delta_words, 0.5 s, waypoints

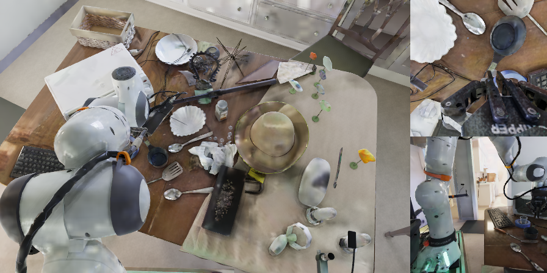R -234 928 493, 0 100 -4, -52 -3 -86, 15. Camera 1038, 0 89 46, 100 0 0

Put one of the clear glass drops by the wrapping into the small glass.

R left 68 up 1 near 9 tipaway 3 tipright 1 close 15
